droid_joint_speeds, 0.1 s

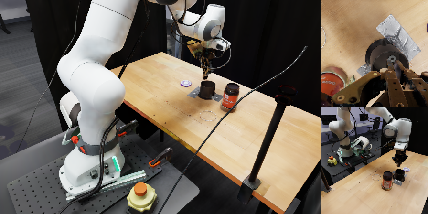R joints 4 30 7 -104 -2 135 39, 641 120 117, 0 4 -100, 49 87 4, 10. Camera -192 -560 674, 50 64 -58, 78 -62 0

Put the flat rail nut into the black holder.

[0.01, 0.14, -0.02, 0.00, 0.00, 0.15, 0.01, 1.00]
